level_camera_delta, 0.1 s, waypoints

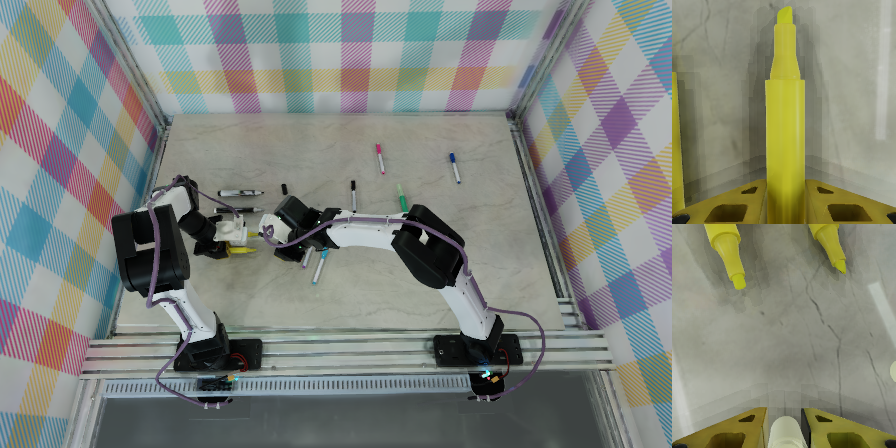R -145 952 451, -55 82 15, 29 3 96, 13. L -289 956 450, 34 94 -4, 1 -5 -100, 14. Camera 982, 0 88 48, 100 0 0

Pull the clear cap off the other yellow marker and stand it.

R506520504505502500487 L498516490495501501486
